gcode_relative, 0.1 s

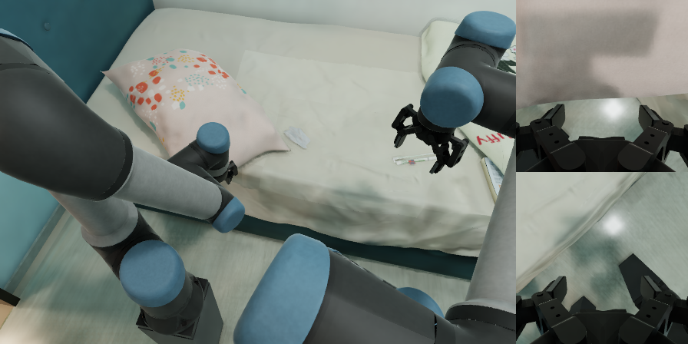R 323 -250 312, -2 -1 -100, -68 -74 2, 85. L 342 238 29, 15 14 -98, 71 -71 1, 85. Camera -194 1 864, 59 11 -80, 19 -98 0

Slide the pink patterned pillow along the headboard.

T2 G91 G1 X0.2 Y5.9 Z0.0 A0.0 B0.0 C-0.7 S84.9
